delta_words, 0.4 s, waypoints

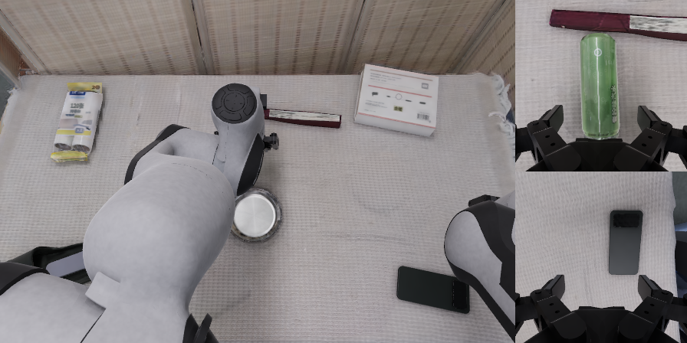R 376 678 142, 0 100 0, -21 0 -98, 85. L -35 777 405, 2 96 27, 100 -1 -5, 85. Camera 861, -1 92 40, 100 1 0

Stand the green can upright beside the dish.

R right 2 near 1 tipaway 0 open 1 L left 4 away 1 tipnear 1 ccw 1
